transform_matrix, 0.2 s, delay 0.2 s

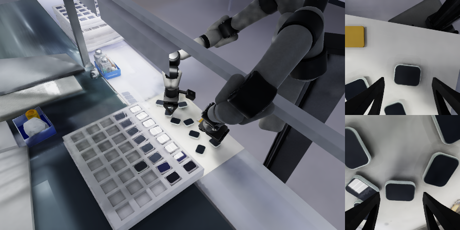R 423 -9 30, 2 -1 -100, -22 98 -2, 55. L 187 111 49, -20 -39 -90, -89 46 0, 62. Camera 170 806 846, 20 -67 -71, -96 -29 0
right matrix: -0.976 -0.219 0.015 0.423 -0.219 0.976 -0.012 -0.009 -0.012 -0.015 -1.000 0.030; gripper: 0.055
left matrix: -0.412 -0.889 -0.202 0.187 -0.800 0.459 -0.387 0.111 0.437 0.002 -0.900 0.049; gripper: 0.062

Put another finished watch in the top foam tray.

right matrix: -0.980 -0.199 0.013 0.429 -0.199 0.980 -0.006 -0.009 -0.012 -0.009 -1.000 0.028
left matrix: -0.461 -0.859 -0.223 0.186 -0.775 0.512 -0.370 0.113 0.432 0.002 -0.902 0.033
